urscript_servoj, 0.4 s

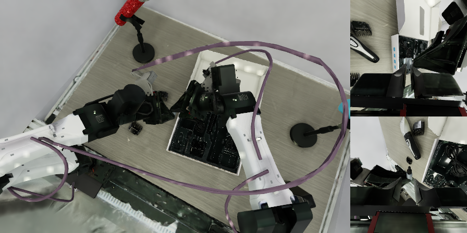R joints 36 122 109 -51 -36 39, 310 75 168, -7 70 -71, 10 -71 -70, 39. L joints -29 70 42 -10 4 -56, 288 97 155, 66 -45 -60, 14 -71 69, 12. Camera 144 -3 770, 23 13 -97, 47 -88 -1
servoj([0.6370, 2.1296, 1.9054, -0.8830, -0.6354, 0.6730]) # right
rq_move(143) # right
servoj([-0.5090, 1.2151, 0.7409, -0.1711, 0.0625, -0.9702]) # left
rq_move(220) # left

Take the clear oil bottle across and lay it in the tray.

servoj([0.6605, 2.1796, 1.8978, -0.8107, -0.6246, 0.6986]) # right
rq_move(163) # right
servoj([-0.5103, 1.2116, 0.7339, -0.1495, 0.0694, -0.9731]) # left
rq_move(234) # left
